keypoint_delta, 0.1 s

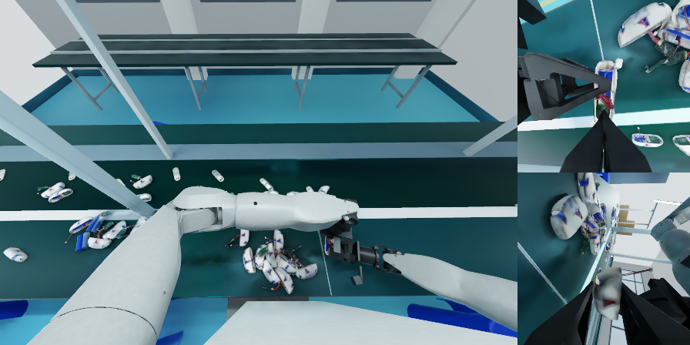R 279 697 134, -95 21 25, -22 -98 -1, 37. L 282 669 179, 12 99 -3, -96 13 24, 0. Base. Head 0 54. Camera 791, 0 81 58, 100 0 0

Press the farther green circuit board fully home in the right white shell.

R500500499491460500508532501 L502505498499499500499499500 E500500
